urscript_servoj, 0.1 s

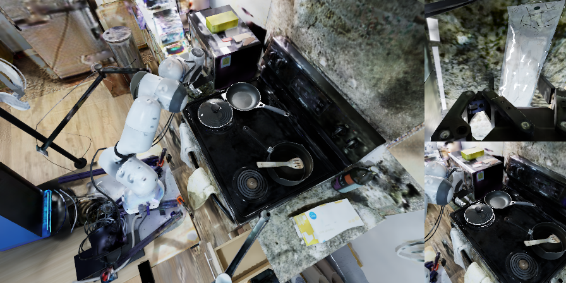R joints 32 46 17 -89 5 144 -60, 494 565 8, -5 30 -95, -99 -16 0, 67. Camera 178 -382 1045, 21 41 -89, 90 -45 0
servoj([0.5503, 0.8039, 0.2987, -1.5570, 0.0910, 2.5143, -1.0442])
rq_move(61)

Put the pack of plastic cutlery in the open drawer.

rq_move(73)
